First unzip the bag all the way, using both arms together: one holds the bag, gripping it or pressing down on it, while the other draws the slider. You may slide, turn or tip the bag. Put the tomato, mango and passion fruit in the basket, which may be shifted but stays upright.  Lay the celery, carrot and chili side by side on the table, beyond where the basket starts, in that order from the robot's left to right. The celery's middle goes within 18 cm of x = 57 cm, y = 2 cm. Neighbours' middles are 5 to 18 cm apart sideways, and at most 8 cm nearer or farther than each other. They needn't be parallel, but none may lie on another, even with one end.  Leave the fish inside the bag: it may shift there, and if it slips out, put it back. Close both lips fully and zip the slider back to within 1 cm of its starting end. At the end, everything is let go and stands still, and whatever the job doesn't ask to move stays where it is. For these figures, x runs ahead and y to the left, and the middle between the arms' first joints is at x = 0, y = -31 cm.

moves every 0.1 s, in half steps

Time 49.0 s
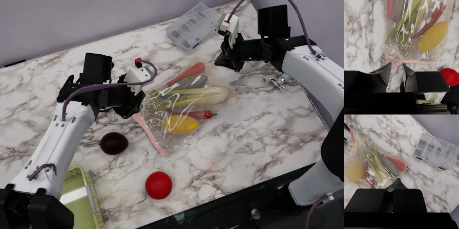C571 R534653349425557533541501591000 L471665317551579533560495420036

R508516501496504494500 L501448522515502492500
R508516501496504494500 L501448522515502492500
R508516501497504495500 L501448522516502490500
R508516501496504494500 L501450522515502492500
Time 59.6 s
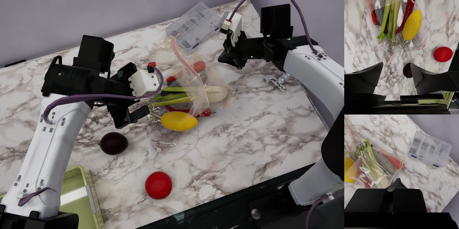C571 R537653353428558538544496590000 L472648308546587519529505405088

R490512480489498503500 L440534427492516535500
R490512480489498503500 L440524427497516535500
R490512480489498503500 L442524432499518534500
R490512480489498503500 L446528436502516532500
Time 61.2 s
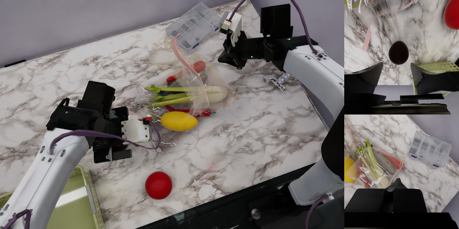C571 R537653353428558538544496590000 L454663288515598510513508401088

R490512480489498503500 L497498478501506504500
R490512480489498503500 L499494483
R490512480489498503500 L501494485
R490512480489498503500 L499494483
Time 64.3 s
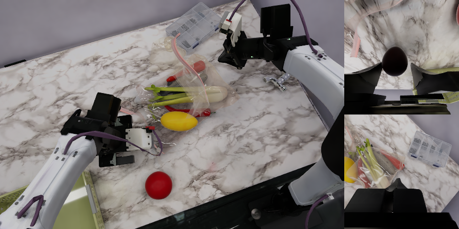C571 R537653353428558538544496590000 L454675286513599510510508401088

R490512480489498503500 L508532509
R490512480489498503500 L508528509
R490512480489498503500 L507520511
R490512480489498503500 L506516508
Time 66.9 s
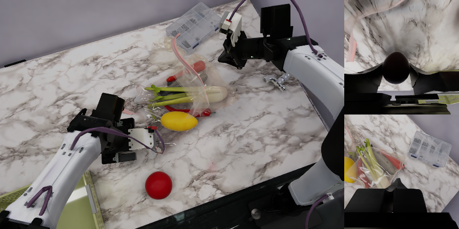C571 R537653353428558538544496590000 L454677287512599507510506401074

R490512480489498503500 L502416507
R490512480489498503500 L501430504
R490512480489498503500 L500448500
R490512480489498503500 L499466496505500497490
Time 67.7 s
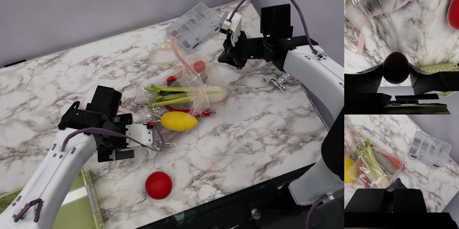C571 R537653353428558538544496590000 L454668287513599508510507401074

R490512480489498503500 L503490505
R490512480489498503500 L501504503
R490512480489498503500 L501510503
R490512480489498503500 L501510503
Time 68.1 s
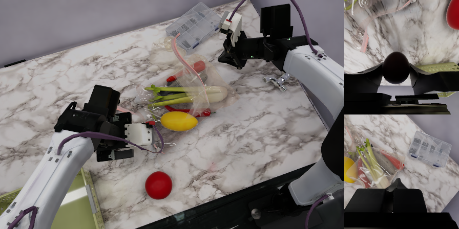C571 R537653353428558538544496590000 L454666288513599510510509401074

R490512480489498503500 L502510501
R490512480489498503500 L502510501
R490512480489498503500 L501510498
R490512480489498503500 L499510496
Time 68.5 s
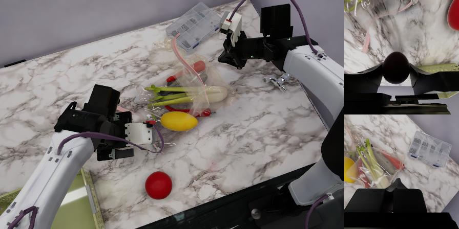C571 R537653353428558538544496590000 L455666288514598511510510401074

R490512480489498503500 L499510496
R490512480489498503500 L499510496
R490512480489498503500 L499508496
R490512480489498503500 L499508496
R490512480489498503500 L499508497
R490512480489498503500 L499508497
R490512480489498503500 L499504497
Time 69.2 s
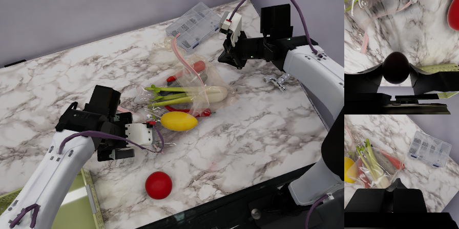C571 R537653353428558538544496590000 L455667288513599510510509401074

R490512480489498503500
R490512480489498503500
R490512480489498503500
R490512480489498503500 L481460481
R490512480489498503500 L460420461
R490512480489498503500 L442392434
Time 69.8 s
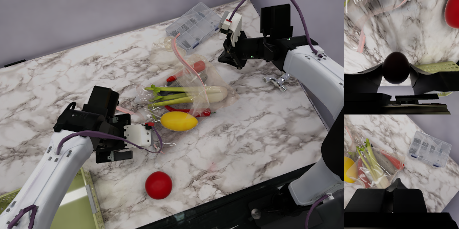C571 R537653353428558538544496590000 L453665285513599508511506401074

R490512480489498503500 L430368418
R490512480489498503500 L435386409
R490512480489498503500 L447424400
R490512480489498503500 L452458398495506503490
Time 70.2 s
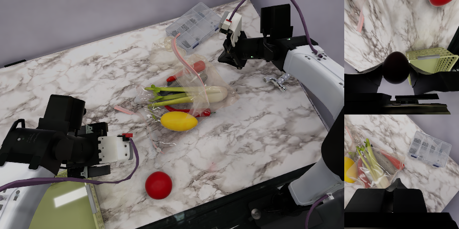C571 R537653353428558538544496590000 L444650275514598513512511401074

R490512480489498503500 L468478426493504502490
R490512480489498503500 L468484430
R490512480489498503500 L467490428
R490512480489498503500 L458496412
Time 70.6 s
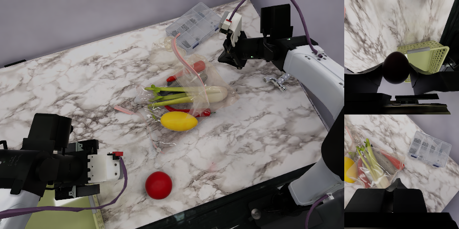C571 R537653353428558538544496590000 L438649262513599508512507401074

R490512480489498503500 L467490434
R490512480489498503500 L471502442506506500490
R490512480489498503500 L475522443504506499490
R490512480489498503500 L470538433
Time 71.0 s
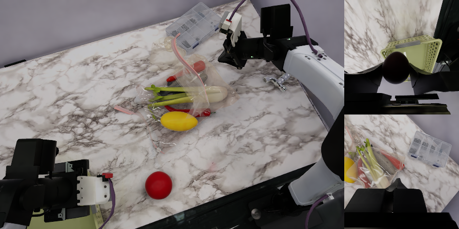C571 R537653353428558538544496590000 L433652251513599507512505401074

R490512480489498503500 L473548449504504499490
R490512480489498503500 L477556467508506501490
R490512480489498503500 L485558482508506501490
R490512480489498503500 L488558498510506501490
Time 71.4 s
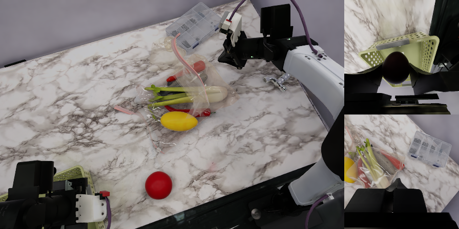C571 R537653353428558538544496590000 L430663242514599504512503401074

R490512480489498503500 L492548512513504500490
R490512480489498503500 L494542519515504501490
R490512480489498503500 L496532520512502502490
R490512480489498503500 L496526520510502501490
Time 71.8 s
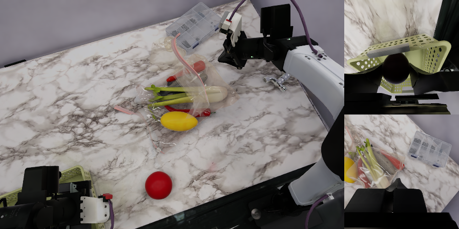C571 R537653353428558538544496590000 L430670242514599507511505401074

R490512480489498503500 L496522518508502501490
R490512480489498503500 L497520514506502500490
R490512480489498503500 L497520509
R490512480489498503500 L497518509
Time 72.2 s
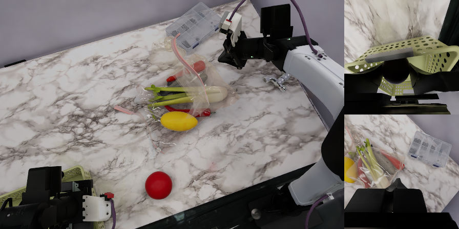C571 R537653353428558538544496590000 L430673243514599508511507401074

R490512480489498503500 L497518508
R490512480489498503500 L497518508
R490512480489498503500 L498510506
R490512480489498503500 L497504508
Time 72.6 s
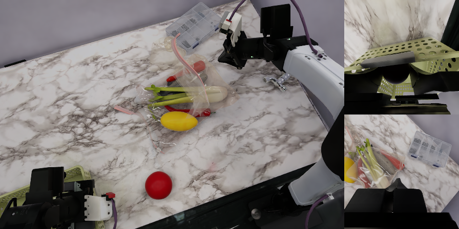C571 R537653353428558538544496590000 L430676243514599509511508401074

R490512480489498503500 L498500506
R490512480489498503500 L496500505
R490512480489498503500
R490512480489498503500
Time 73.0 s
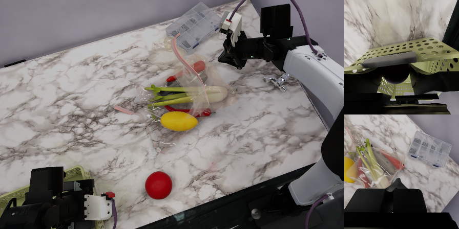C571 R537653353428558538544496590000 L429676243514599510511508401074

R490512480489498503500
R490512480489498503500
R490512480489498503500
R490512480489498503500
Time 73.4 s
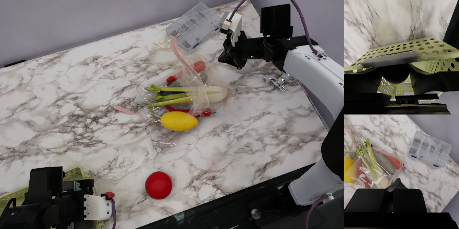C571 R537653353428558538544496590000 L429676244514599510510509401074

R490512480489498503500
R490512480489498503500
R490512480489498503500
R490512480489498503500 L500500500500500500516
R490512480489498503500 L500500500500500500516
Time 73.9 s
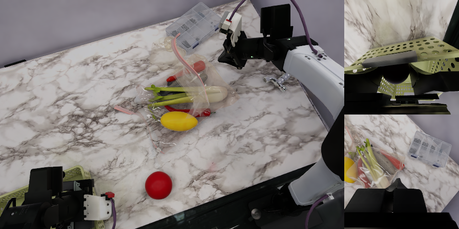C571 R537653353428558538544496590000 L429676244514599510510509401080

R490512480489498503500 L500500500500500500515
R490512480489498503500
R490512480489498503500
R490512480489498503500
R490512480489498503500
R490512480489498503500
R490512480489498503500
R490512480489498503500 L500464500
R490512480489498503500 L501430498
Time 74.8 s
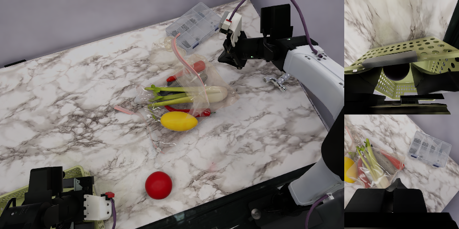C571 R537653353428558538544496590000 L429675243514599509510508401088

R490512480489498503500 L501396503
R490510480489498503500 L501374503
R490512480489498503500 L528392497501488496500
R490512480489498503500 L556418489497476491500
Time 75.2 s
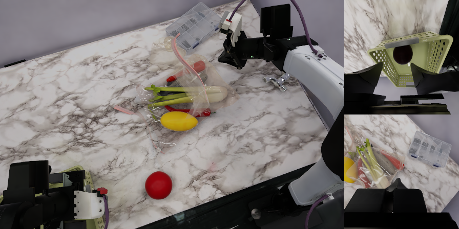C571 R537653353428558538544496590000 L430660247514598514512512401088

R490512480489498503500 L568446485494470487500
R490512480489498503500 L581456491497462482500
R490512480489498503500 L583456498502452482500
R490512480489498503500 L571460502503456484500
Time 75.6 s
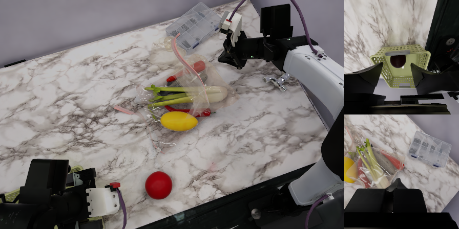C571 R537653353428558538544496590000 L441656245518598512524507403088

R490512480489498503500 L577466509506452481500
R490512480489498503500 L582474514511448480500
R490512480489498503500 L573478516512456483500
R490512480489498503500 L579484522515454482500
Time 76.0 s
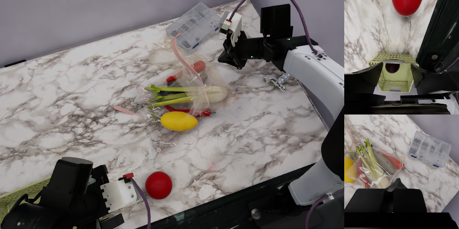C571 R537653353428558538544496590000 L452655245522596515541505409088

R490512480489498503500 L578492524515448482500
R490512480489498503500 L568496523513454485500
R490512480489498503500 L573506520513452485500
R490512480489498503500 L573514522513448485500
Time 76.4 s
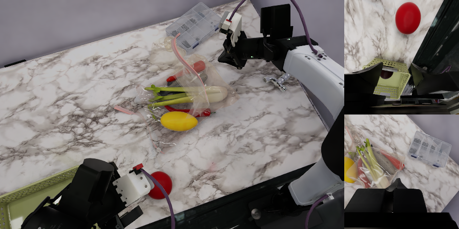C571 R537653353428558538544496590000 L462655246525594522555504417088

R490512480489498503500 L565514521513454487500
R490512480489498503500 L570516525513452485500
R490512480489498503500 L566516530513452485500
R490512480489498503500 L568518529513454485500
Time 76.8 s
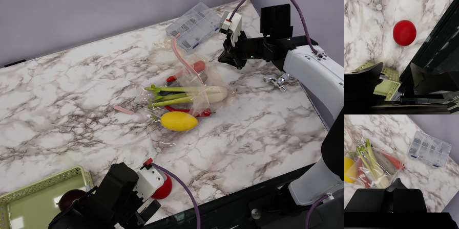C571 R537653353428558538544496590000 L473659246526592528571502429088

R490512480489498503500 L550510527512464489500
R490512480489498503500 L542506527514466490500
R490512480489498503500 L537502527516470490500
R490512480489498503500 L537504521513474492500
